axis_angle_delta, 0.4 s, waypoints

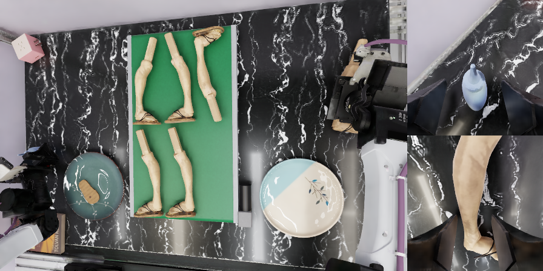R 513 -417 19, 36 -4 -93, -13 -99 0, 47. L 394 489 40, 78 57 -27, 59 -81 0, 76. Camera 453 -198 705, -1 20 -98, -1 -98 -20

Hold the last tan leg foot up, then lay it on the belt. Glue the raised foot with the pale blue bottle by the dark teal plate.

right position: 0.0 0.1 0.0; rotation: -0.24 -0.44 0.87 0.3; gripper: 0.2
left position: 0.0 0.0 0.0; rotation: 0.29 -0.74 0.61 0.1; gripper: 3.5
